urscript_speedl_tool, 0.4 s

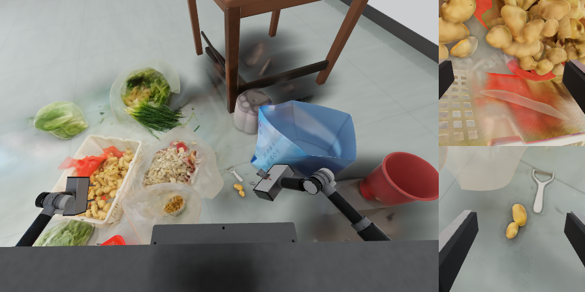R 140 806 326, -45 79 41, 66 -1 75, 50. L -633 880 292, -13 92 38, 1 -38 92, 62. Base. Camera 1092, -2 85 53, 100 3 0

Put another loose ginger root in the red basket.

speedl(in_tool([0.000, 0.000, 0.000, 0.00, 0.00, 0.00]), a=5) # right
rq_move(101) # right
speedl(in_tool([0.075, 0.172, 0.173, -0.02, 0.02, 0.46]), a=5) # left
rq_move(61) # left
set_base([0.000, 0.000, 0.000])
